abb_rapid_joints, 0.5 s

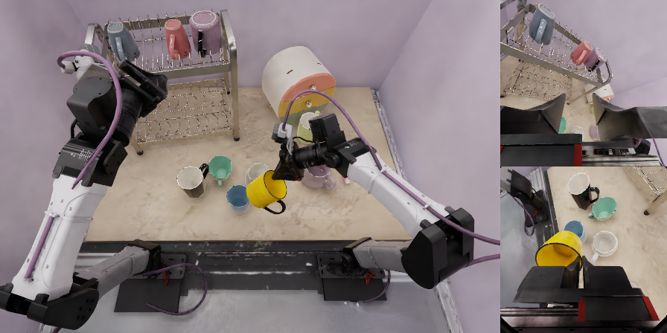R joints 25 76 60 -35 -48 -25, 230 -67 193, 6 85 -53, 94 -23 -25, 5. L joints -15 61 78 -24 -16 -40, 344 235 429, 99 1 -12, 8 -79 61, 57. Camera -114 10 858, 49 -1 -87, 0 -100 1
T_ROB_R: MoveAbsJ [25.2,75.9,59.8,-34.9,-47.7,-24.9], vmax, fine, tool0;
T_ROB_R: g_MoveTo 5.0;
T_ROB_L: MoveAbsJ [-15.2,60.8,78.4,-23.8,-15.8,-39.9], vmax, fine, tool0;
T_ROB_L: g_MoveTo 57.1;

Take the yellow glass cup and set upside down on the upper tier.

T_ROB_R: MoveAbsJ [22.4,84.0,62.6,-4.0,-58.1,1.6], vmax, fine, tool0;
T_ROB_R: g_MoveTo 0.0;
T_ROB_L: MoveAbsJ [-30.4,48.7,57.5,-7.5,-29.6,-57.9], vmax, fine, tool0;
T_ROB_L: g_MoveTo 56.4;
